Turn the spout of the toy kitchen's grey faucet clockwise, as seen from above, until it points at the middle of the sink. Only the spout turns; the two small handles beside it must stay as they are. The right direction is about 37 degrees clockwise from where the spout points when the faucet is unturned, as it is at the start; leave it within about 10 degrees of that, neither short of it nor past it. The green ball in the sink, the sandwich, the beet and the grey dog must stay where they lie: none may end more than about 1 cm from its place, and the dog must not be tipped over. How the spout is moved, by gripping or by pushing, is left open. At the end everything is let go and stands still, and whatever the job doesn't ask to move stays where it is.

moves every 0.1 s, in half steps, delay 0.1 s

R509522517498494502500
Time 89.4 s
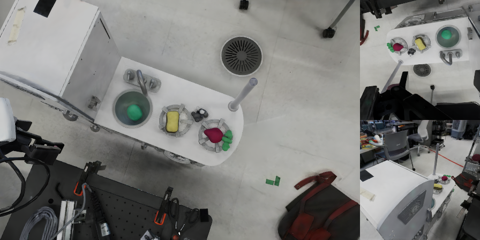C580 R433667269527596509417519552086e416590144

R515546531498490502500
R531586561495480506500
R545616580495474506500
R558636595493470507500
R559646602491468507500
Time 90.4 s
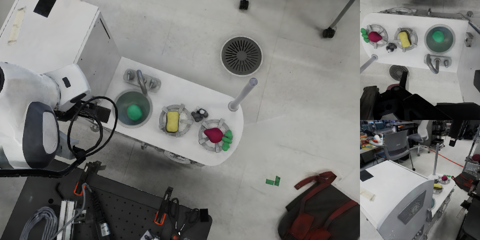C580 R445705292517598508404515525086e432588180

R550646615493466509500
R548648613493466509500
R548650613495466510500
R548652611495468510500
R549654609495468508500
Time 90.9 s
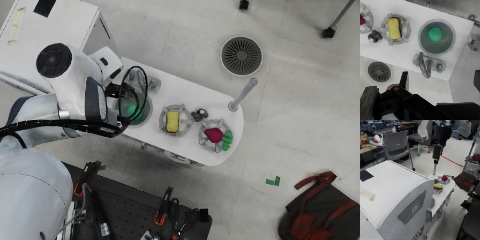C580 R453732308510599505401510505086e447601207

R547658605495466508500
R545660602497466508500
R542664596497466508500
R542668592497466508500
R537662582497468508500
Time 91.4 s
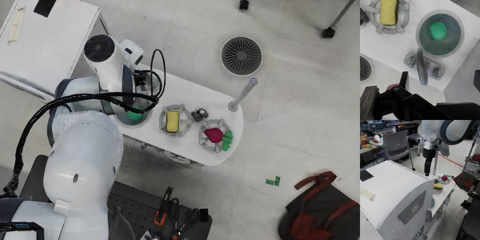C580 R460761322503600501401503485086e458624226

R534654571497470506500
R529632555498480502500
R524612542498488500500
R519582534500494498500
R514562527500494496500
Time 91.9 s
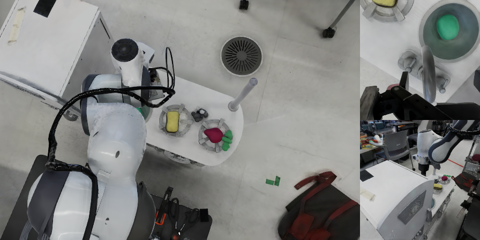C580 R463787329498600500404498472086e463649236

R512534521501496494500
R513516517501496494500
R513504513501496494500
R513498509499496494500
R513498507499496494500
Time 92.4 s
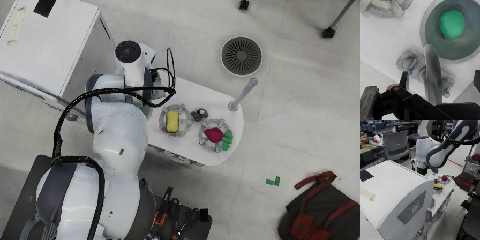C580 R463793332498600500404498472086e463657237

R514498505499496494500
R510500503
R506502501
hold
hold
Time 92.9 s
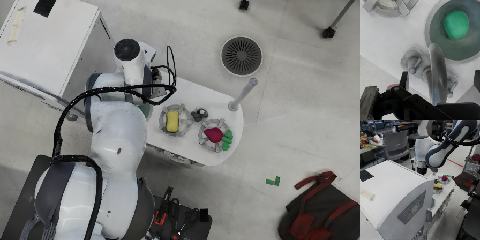C580 R465793333500600500404500470086e462657238

hold
hold
hold
R500496502500498500460
R501494506500496500460
R499494506500498502460
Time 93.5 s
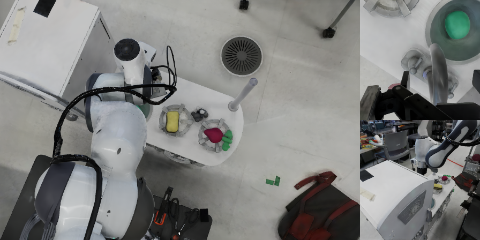C580 R465793333501600500405500470079e462657238

R500496504500498502460
R492498501500510502460
R484500499500520502460
R476500498500534502460
R470500495500546502466
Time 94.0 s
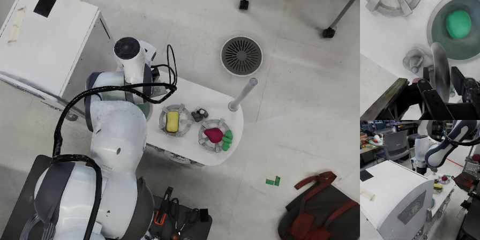C580 R465792333501600500404501472029e461657238

R468500495500552502476
R466500497502556502479
R466500499504558502479
R466500501504556502479
R472500502506544503490
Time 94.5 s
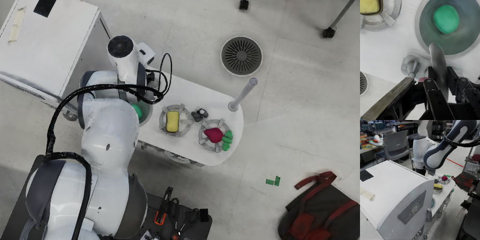C580 R461792333501600498400501500021e458656239

R474500504506542503490
R474500504506542503490
R478500504506536503490
R480500504506532503490
R480500504506532503490
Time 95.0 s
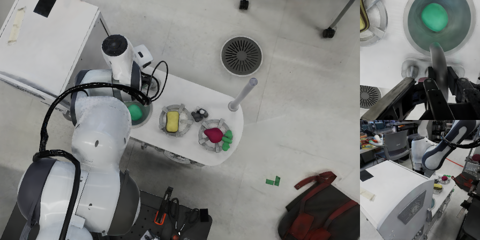C580 R458792333502600497402502522021e455656240

R484500505506526503490
R488500503506518503490
R490500503506512505490
R492500503506510505490
R492500503506510505490
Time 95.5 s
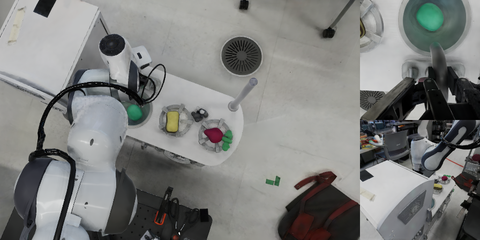C580 R457792333502600497404503529021e453656240

R492500503506510505490
R494500501506508503490
R494500501506506503490
R494500501506506503490
R494500501506506503490
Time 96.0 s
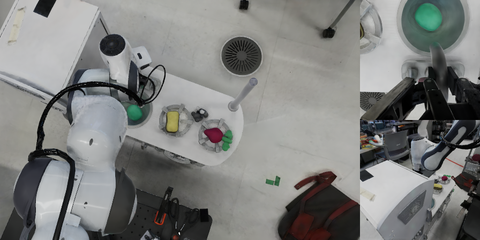C580 R456792333501600497405502531021e453656240

R494500501506506503518
R494500501506504503518
R494500501506504503518
R494500497504504502511
R495500493
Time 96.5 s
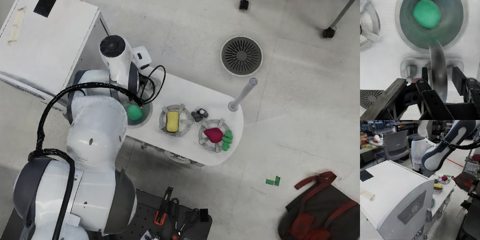C580 R456792334501600500405501532038e453656240

R497496492
R499494494
R498492496
R500492496
R500492498
